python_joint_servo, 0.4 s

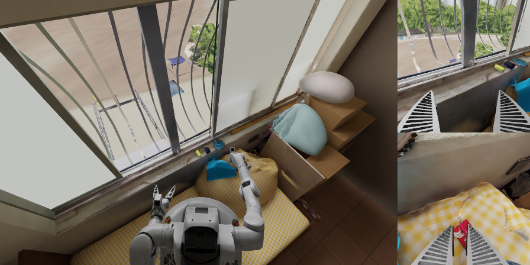R joints -5 -18 -32 -50 35 -58 -13, 720 -284 295, 49 -11 -87, 8 -98 17, 25. L joints 128 -4 -7 -163 -6 18 -5, 336 258 536, 92 1 -38, 1 -100 1, 119. Camera -104 -6 1675, 64 3 -77, 4 -100 -1
right.servo_j([-0.088, -0.311, -0.558, -0.875, 0.617, -1.016, -0.219])
right.gripper.move(0.025)
left.servo_j([2.233, -0.061, -0.131, -2.848, -0.098, 0.309, -0.085])
left.gripper.move(0.119)

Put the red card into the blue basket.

right.servo_j([-0.095, -0.298, -0.550, -0.874, 0.621, -1.032, -0.246])
right.gripper.move(0.026)
